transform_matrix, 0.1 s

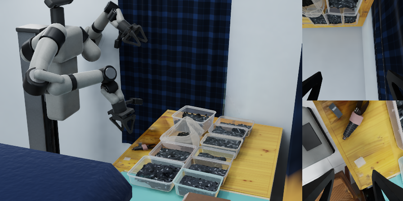R 363 -135 115, 20 13 -97, 88 -45 13, 53. L 277 262 396, 80 3 -60, -3 100 1, 89. Camera 1028 -1615 833, -33 88 -34, 94 35 0
right matrix: 0.423 0.883 0.204 0.363 0.882 -0.453 0.129 -0.135 0.206 0.125 -0.970 0.115; gripper: 0.053
left matrix: -0.601 -0.029 0.799 0.277 -0.009 1.000 0.029 0.262 -0.799 0.011 -0.601 0.396; gripper: 0.089

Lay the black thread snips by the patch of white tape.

right matrix: 0.534 0.804 0.261 0.372 0.785 -0.587 0.198 -0.110 0.313 0.099 -0.945 0.101; gripper: 0.054
